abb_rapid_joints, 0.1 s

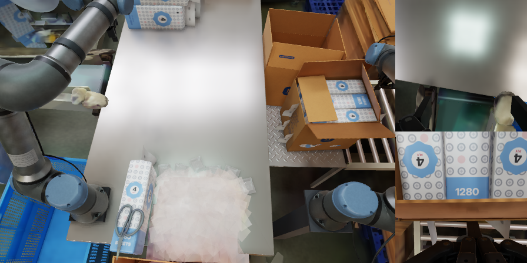R joints -105 -110 -100 -60 90 -109, 531 -756 426, 0 0 -100, 100 5 0, 1. L joints 72 -68 72 -94 -90 62, 660 402 595, 0 0 -100, -99 -15 0, 88. Camera -201 27 1415, 44 2 -90, 3 -100 -1
T_ROB_R: MoveAbsJ [-104.9,-110.1,-100.0,-60.3,90.0,-108.6], vmax, fine, tool0;
T_ROB_R: g_MoveTo 0.7;
T_ROB_L: MoveAbsJ [72.1,-68.0,72.1,-94.3,-89.7,62.1], vmax, fine, tool0;
T_ROB_L: g_MoveTo 87.6;

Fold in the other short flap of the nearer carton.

T_ROB_R: MoveAbsJ [-103.8,-109.9,-101.7,-58.6,89.9,-107.4], vmax, fine, tool0;
T_ROB_R: g_MoveTo 0.2;
